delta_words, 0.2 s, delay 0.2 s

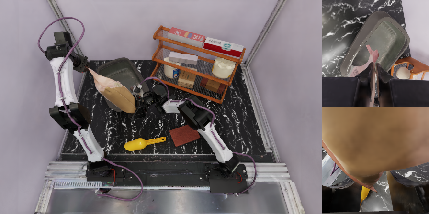R -173 825 430, -83 -5 -56, -51 47 72, 41. L -394 666 629, -20 82 54, 39 -43 81, 6. Camera 948, -2 86 51, 100 2 0

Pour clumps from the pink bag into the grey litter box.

R right 15 up 52 away 10 tipleft 1 close 4 L right 8 down 37 near 15 tipnear 10 ccw 4 tipright 3 close 6
